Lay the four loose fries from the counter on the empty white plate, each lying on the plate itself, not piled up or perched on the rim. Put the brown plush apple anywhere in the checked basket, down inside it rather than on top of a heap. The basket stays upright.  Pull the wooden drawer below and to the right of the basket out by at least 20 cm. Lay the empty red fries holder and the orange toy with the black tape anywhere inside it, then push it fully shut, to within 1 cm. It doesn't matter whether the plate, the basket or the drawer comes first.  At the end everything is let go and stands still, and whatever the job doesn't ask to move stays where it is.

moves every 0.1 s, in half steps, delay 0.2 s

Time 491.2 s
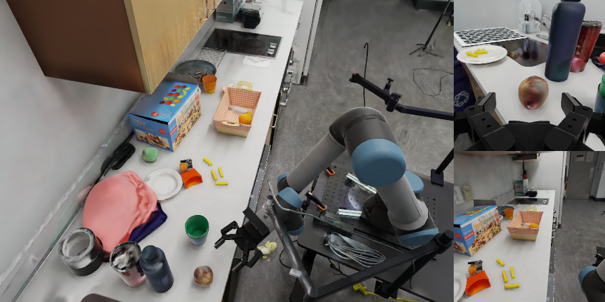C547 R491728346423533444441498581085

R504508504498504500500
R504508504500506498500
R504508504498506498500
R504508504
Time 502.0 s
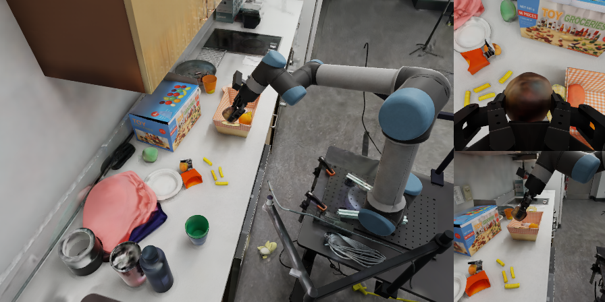C547 R498699487451587501510504599050

R541540644495516452490
R546536625495512456490
R547530605496510462490
R543524583496508468490
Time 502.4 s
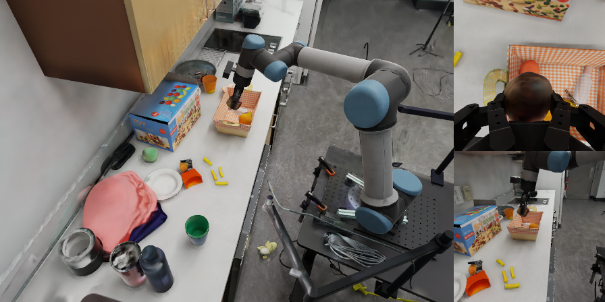C547 R504706515480598502522502597050

R534518560497506476490
R520514537497502486490
R509510517
R502506506
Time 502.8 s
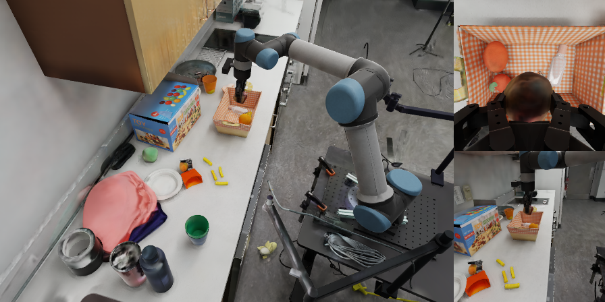C547 R511710529498600500527500596050

R500504502
R500504502
R500504502
hold
hold
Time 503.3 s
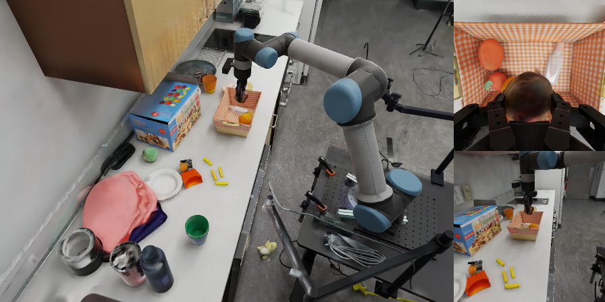C547 R512711530500600500527500596050

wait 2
R494510502
R486520505
R482526507
R480526505
R480526503
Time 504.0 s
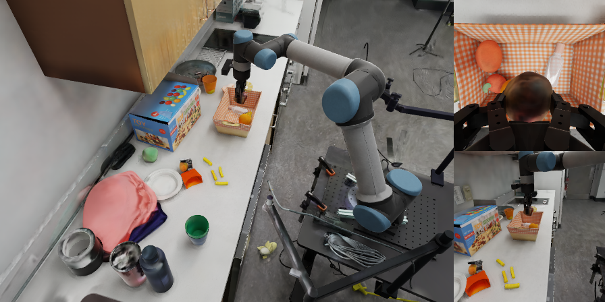C547 R511713531500600500527500596050

R478526503
R480526503
R480526503
R480526503
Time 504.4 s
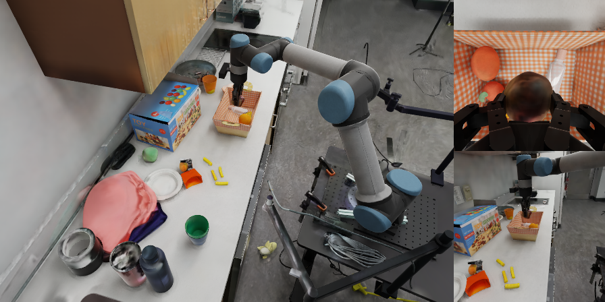C547 R508718532500600500527500596050

R478526503
R480528503
R480528503
R486530501
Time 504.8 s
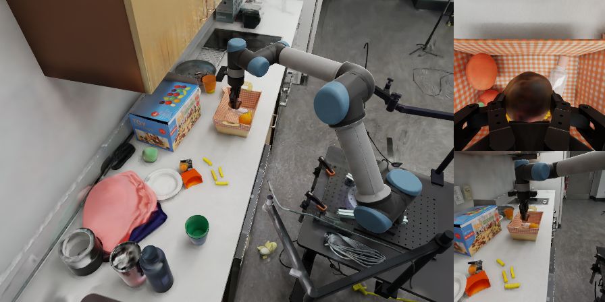C547 R505722533500600500527500596050

R488530501
R494532498
R496534498500498500490
R498536496
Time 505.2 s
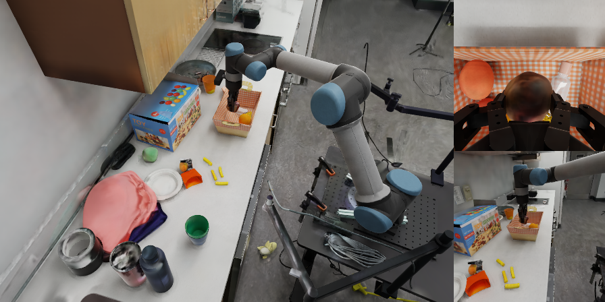C547 R503728534500600500527500596050

R498536496
R498536496
R498536496
R498534496
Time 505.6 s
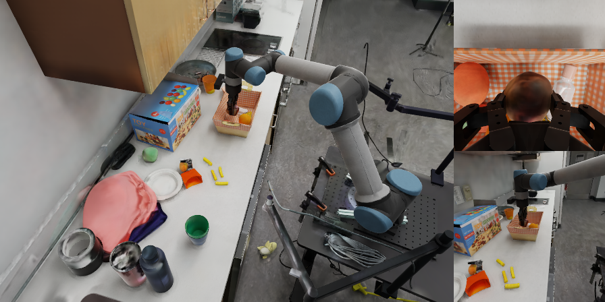C547 R502733534500600500526500597050

R500532496
R500524494
R500518494
R498510496
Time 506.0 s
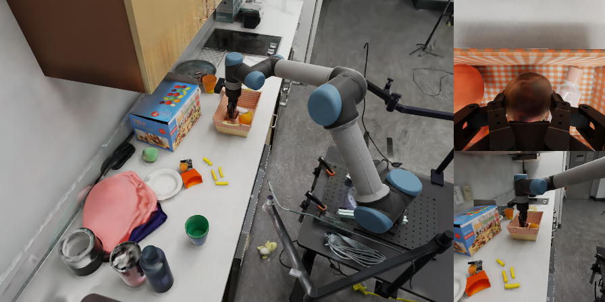C547 R502739534500600500526500597050

R498508496
R498506496500500500514
R500504496500500500512
R500504496500500500512
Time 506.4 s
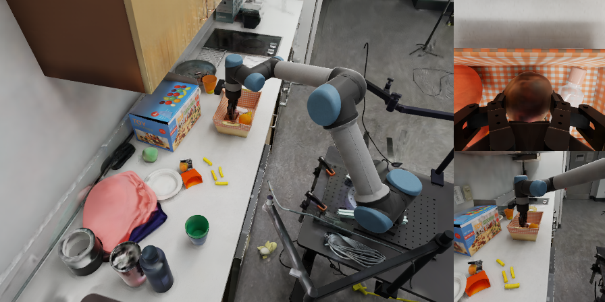C547 R502740534500600500526500597050

R500502496500500500506
hold
hold
hold
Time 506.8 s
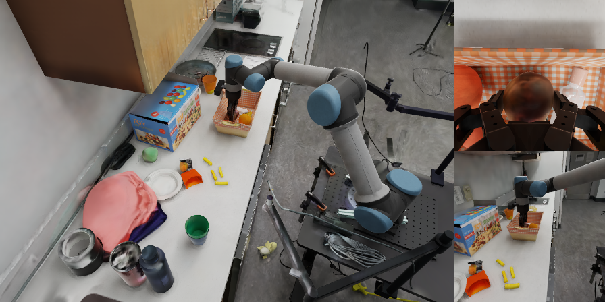C547 R502741533500600500526500597062

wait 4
R500486500
R500474500
R500464500
R498464500
R498462500
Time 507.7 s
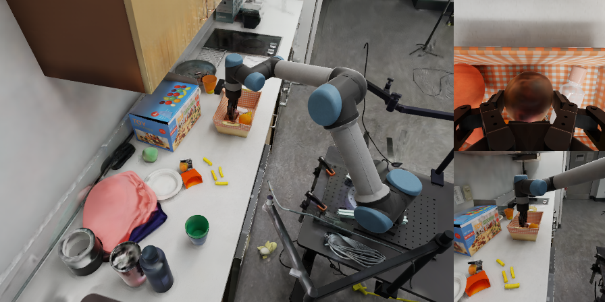C547 R503739533500600500526500597062

R498462502
R500462502
R500462502
R500462502500500500460
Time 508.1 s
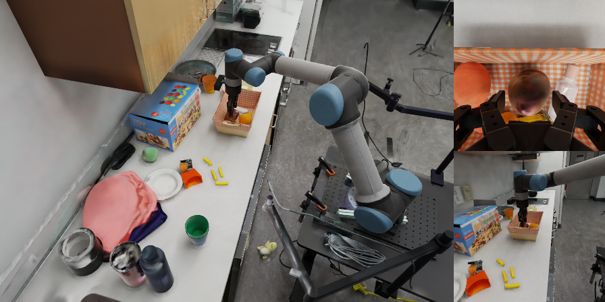C547 R502734533500600500526500597062

R498460502500500500460
R500460502500500500460
R500460502502500500475
R500462502502500500490
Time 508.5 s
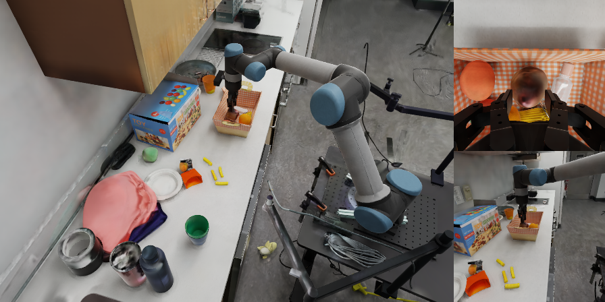C547 R502727533500600499526500597036

R500462502
R500462502
R500460502
R498460502
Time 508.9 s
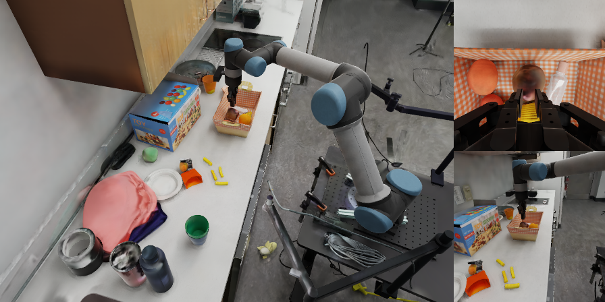C547 R502722533501600500526500597018

R500460502
R500474502
R500486500
R500494500
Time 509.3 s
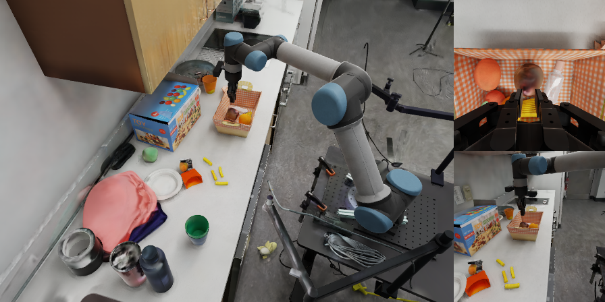C547 R502715533500600500526500597018

R500494502
R500496502
hold
hold
hold
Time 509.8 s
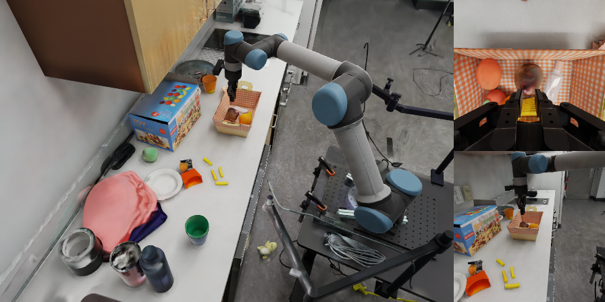C547 R502714533500600500526500597018

R502500504
R509500509502508504500
R519500519504520508500
R530498528507534514500
R540498536507544518500
R551498539509552521500
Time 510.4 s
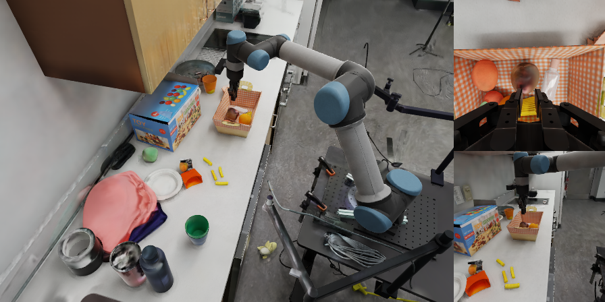C547 R503714535498600502530499595018

R561498538509558523500
R570498536510564527500
R578496533508568532500
R588496527508570536500
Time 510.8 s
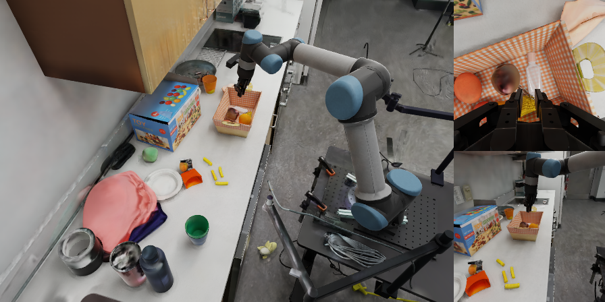C547 R513714542486598511562500579018

R593494518506572538500
R599494506506570540500
R598494496504570540500
R599494488505566542500
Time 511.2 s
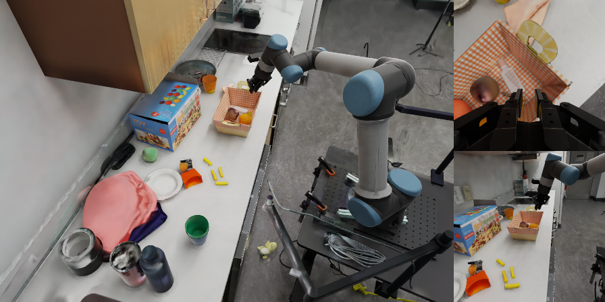C547 R527713546475594523586511550018

R595492480503562542500
R590494472503556542500
R582494465502550538500
R574496461502546536500
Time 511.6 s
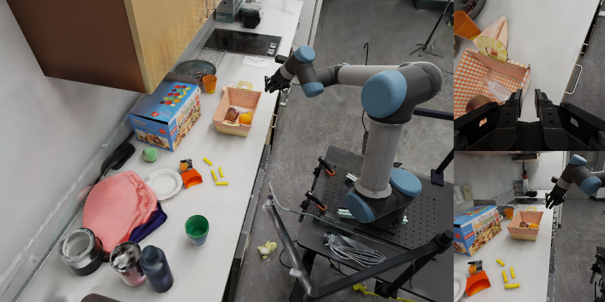C547 R547711544463584541593537508018

R562496462502538530500
R550498467500530526500
R536500474499520520500
R523500483499512512500
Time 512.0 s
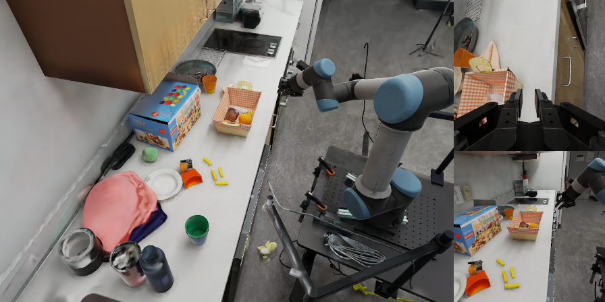C547 R558710539460575552583554486018

R509502491500506506500
hold
hold
R500504500
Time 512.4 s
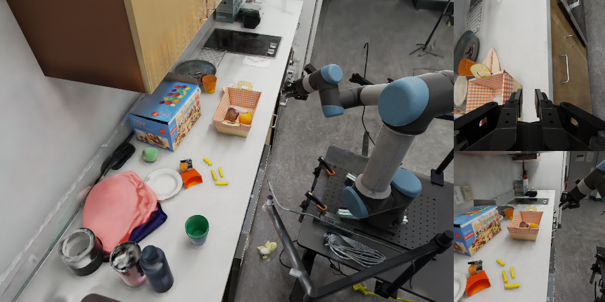C547 R563709535458571556576561478018

R500504500
R500504500
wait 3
R500516508
R500554530498498500500
R501608554494496500500
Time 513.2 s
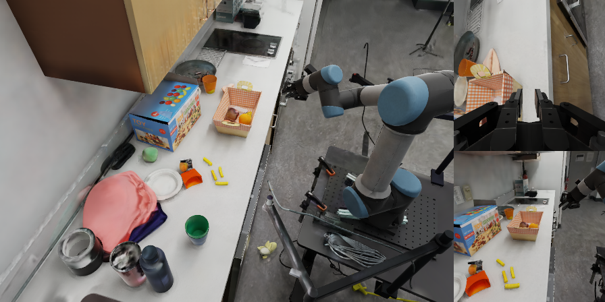C547 R563710535458571556576562478018

R504658572492494500500
R510688571492494500500
R516700561494492502500
R521692545494494502500
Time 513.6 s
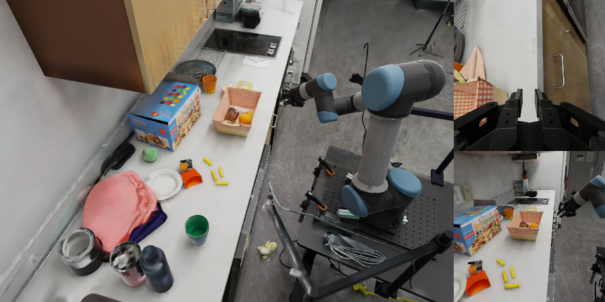C547 R564731544456573552576561478018

R520660527494494502500
R515604513
R506546506
R502510504
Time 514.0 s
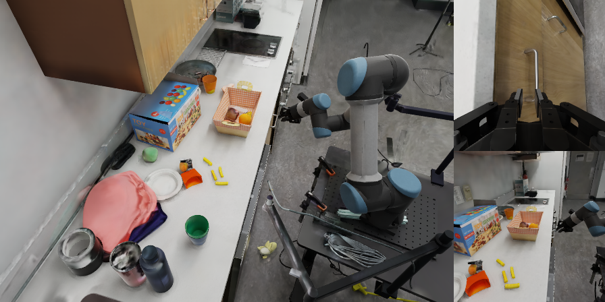C547 R567761551454575548576561478018

R498498504
R498498504
R498498504
hold
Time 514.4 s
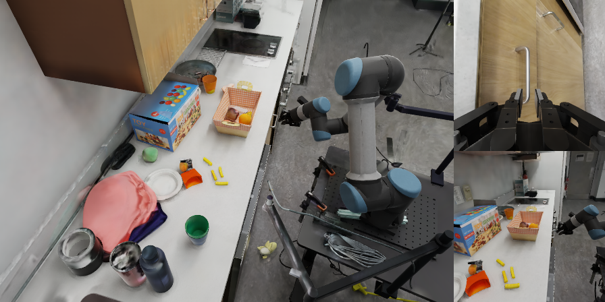C547 R568767552453575547576561478018

hold
R494508504
R491518511
R487524515
R485522515
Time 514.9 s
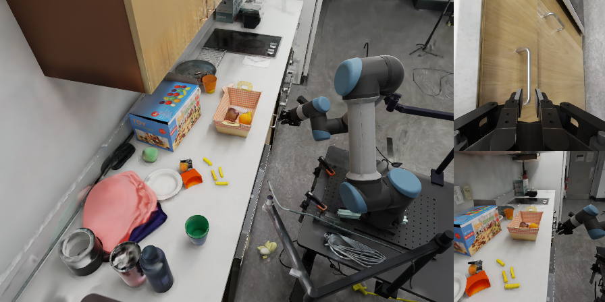C547 R567767553453575547576561478018

R485522513
R485522513
R485524515
R485522515
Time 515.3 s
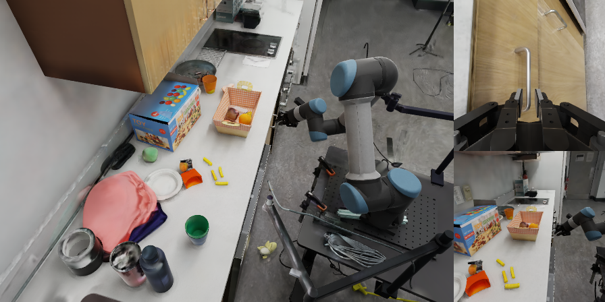C547 R565771555453575547576561478018

R487518513
R489514509
R490510507
R494508504
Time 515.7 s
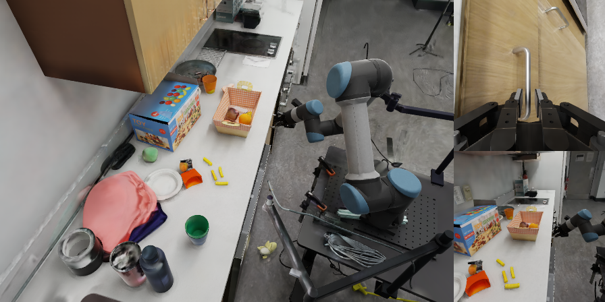C547 R563775558453575547576561478018

R496504502500500500482
R498502500500500500482
R498500500500500500484
R500500500500500500492
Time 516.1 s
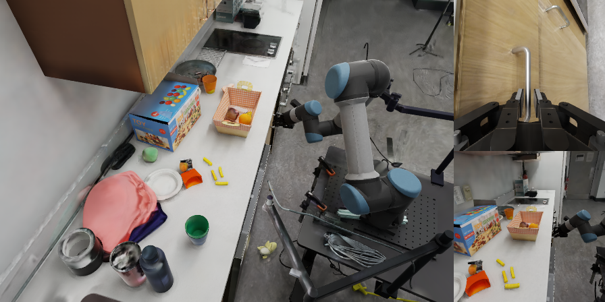C547 R562776558453575547576561478012

R500500500500500500492
R500500500500500500492
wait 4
R512500497
R522500495500500496492
R531500490498500494492
R533500490498500492492
R535500490498502494492
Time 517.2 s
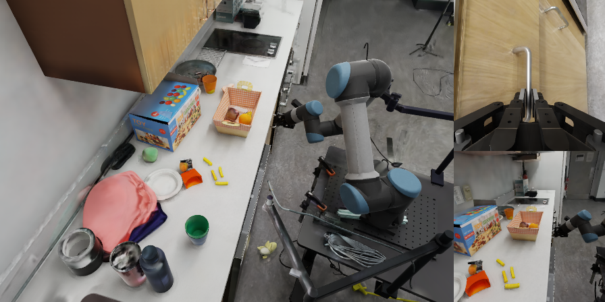C547 R563776558453575547576561479008

R533500490498502492492
R535500490498502492492
R535500490498500492492
R535500490498500494492
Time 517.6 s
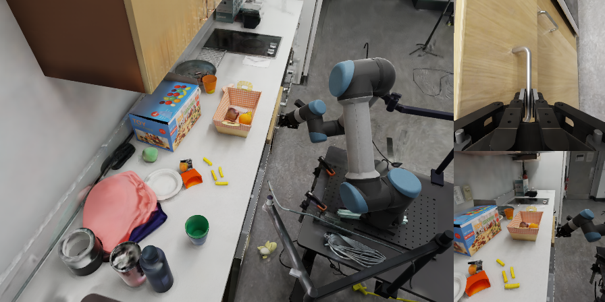C547 R569776556457578546579557477008

R535500490498500494492
R526500492
R524500493498500496492
R524500493498500494492
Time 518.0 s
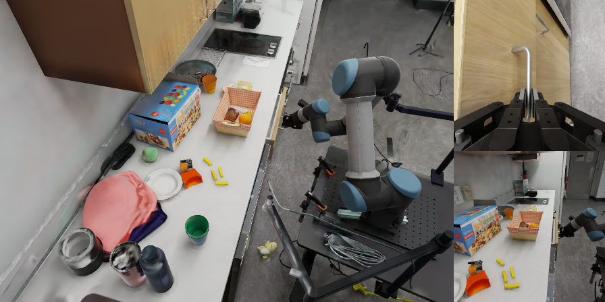C547 R574776555460580545581554477008

R526500492
R522500493
R520500495
R518500495
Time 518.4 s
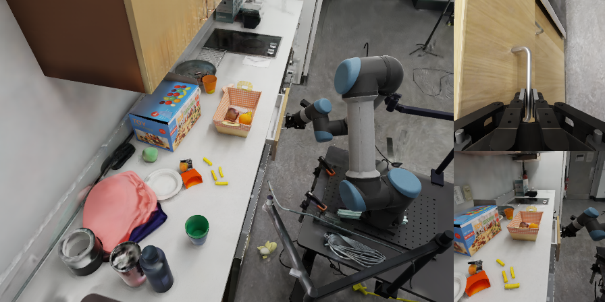C547 R578776554462581544582552477008

R514500495
R510500497500502500514
R508500498500502500510
R504500498500502500510
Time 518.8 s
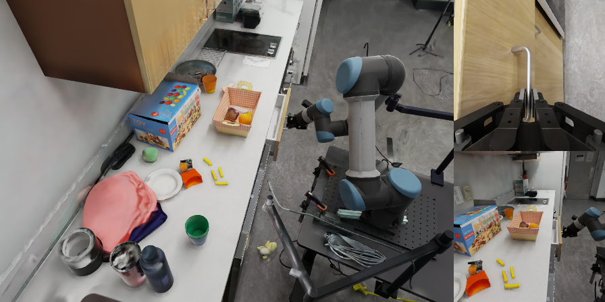C547 R580776553462581544583552477008

R504500498
R506490496
R509482489
R511476487
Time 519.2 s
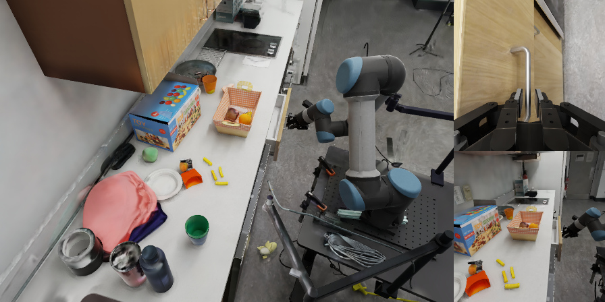C547 R580776553462581545582552476018

R511476487
R511476487
R511474487
R507482492
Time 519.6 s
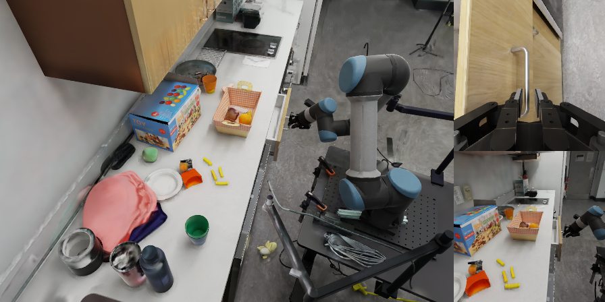C547 R582773551462581545582551476018

R502490496
hold
hold
hold
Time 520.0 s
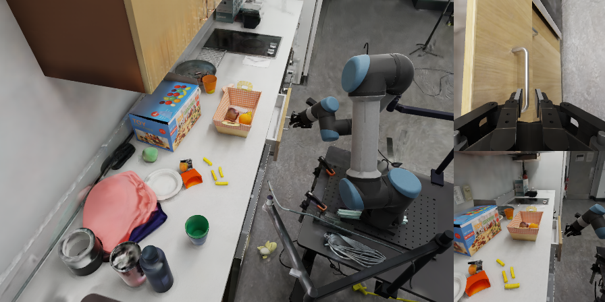C547 R583771550462581545582551476018

hold
R498496500498500498500
R498492498496500494500
R494488494491500487500
R491480491487500481500
R489470485482500475500
R493458476480500469500
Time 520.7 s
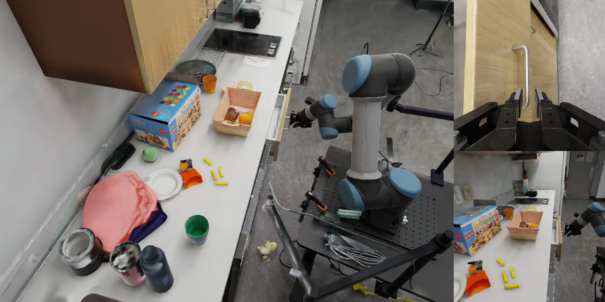C547 R583770549467585541585546474018

R494448468482498465500
R496438460482496465500
R499434456484496467500
R501430456486496469500
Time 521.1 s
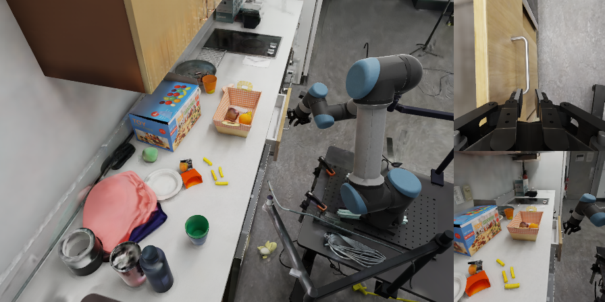C547 R582763544484594530592525470018

R505436460490496471500
R504444466493494476500
R503464478495496484500
R500480492498498494500
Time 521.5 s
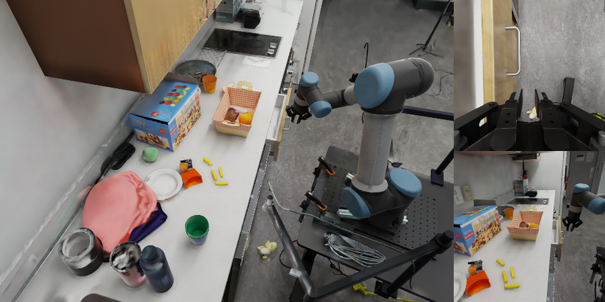C547 R582752535502598521596505471018

R500494500
R500496502
R500496502
R500496502
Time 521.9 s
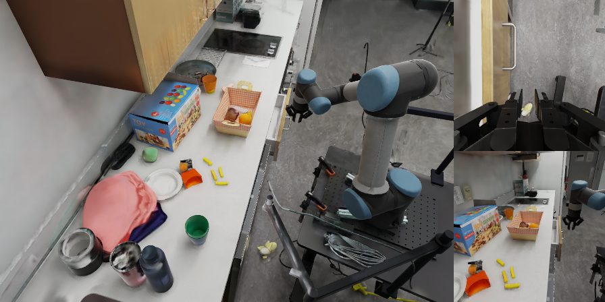C547 R583748533506598519596500473018

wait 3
R488502499502500502514
R478504495502500506514
R469506492502500508512
R469508488500500508500
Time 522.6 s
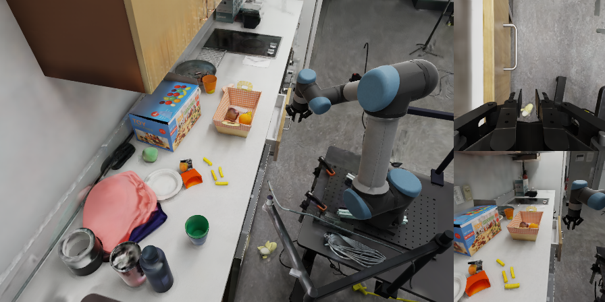C547 R582748533505598520596501473026

R467510488500500508500
R467512488500500508500
R469512488502500508500
R469512486502500508500
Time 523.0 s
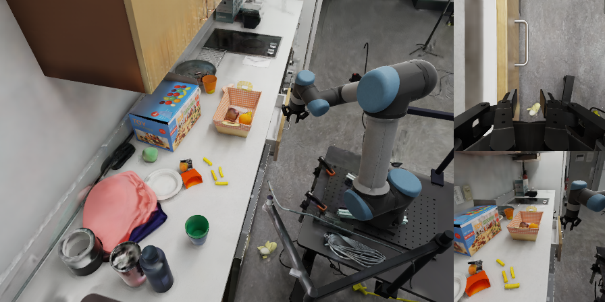C547 R576748532500598522596506473032

R469512486500500508500
R467512486500500508500
R467516486
R467518488500500504500
